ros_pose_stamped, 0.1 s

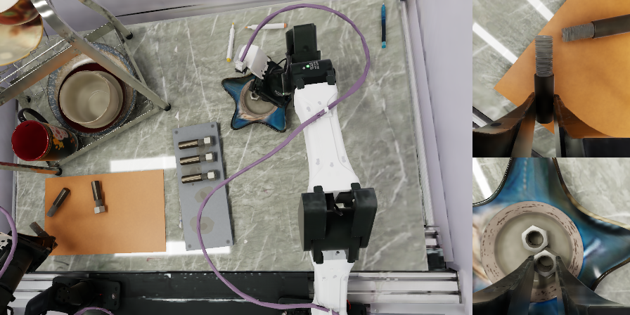R 542 -162 29, 20 66 -73, 95 -30 -1, 25. L 136 408 54, 43 41 -80, 73 -69 3, 20. Camera 304 -194 707, 10 15 -98, 3 -99 -14
right_pose: {position: {x: 0.5422, y: -0.1616, z: 0.0293}, orientation: {x: -0.751, y: -0.547, z: -0.297, w: 0.221}}
right_gripper: {position: 0.0253}
left_pose: {position: {x: 0.1362, y: 0.4077, z: 0.0541}, orientation: {x: -0.871, y: -0.379, z: -0.293, w: 0.110}}
left_gripper: {position: 0.0204}

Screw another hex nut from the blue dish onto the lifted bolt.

right_pose: {position: {x: 0.5419, y: -0.1616, z: 0.0289}, orientation: {x: -0.751, y: -0.548, z: -0.297, w: 0.221}}
right_gripper: {position: 0.0000}
left_pose: {position: {x: 0.1486, y: 0.3841, z: 0.0924}, orientation: {x: -0.884, y: -0.333, z: -0.320, w: 0.074}}
left_gripper: {position: 0.0000}
